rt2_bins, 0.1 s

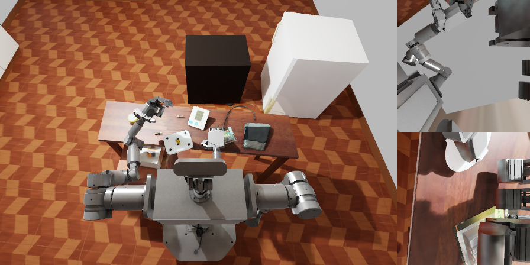R 439 -97 17, 21 0 -98, -84 51 -18, 23, tips -60 -74 130, -63 -103 126, -39 -120 126, -6 -90 64. L 474 214 272, -72 -64 28, 68 -73 9, 89, tips -60 65 140, -78 164 130, -57 192 129, -11 105 33. Camera -151 7 1247, 46 -1 -89, -1 -100 0

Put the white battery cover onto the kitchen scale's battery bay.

0 128 128 128 128 128 128 203 128 128 128 128 128 128 128 128 128 128 128 128 128 128 128 128 128 128 77 128 128 128 128 128 128 128 128 128 128 128 128
